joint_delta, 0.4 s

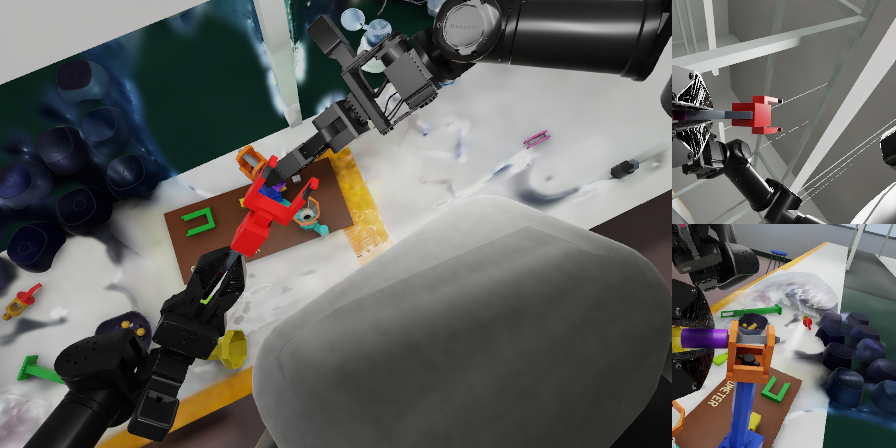R joints -79 -44 95 -96 -130 43 7, 368 55 219, -13 85 -50, 36 -43 -83, 18. L joints 0 61 -50 -94 -22 -75 45, 255 132 323, 42 -71 57, -63 -68 -39, 8. Camera 145 34 873, 19 -7 -98, -34 -94 0

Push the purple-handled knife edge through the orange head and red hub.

R533455495409458398416482 L500500500500500500500492
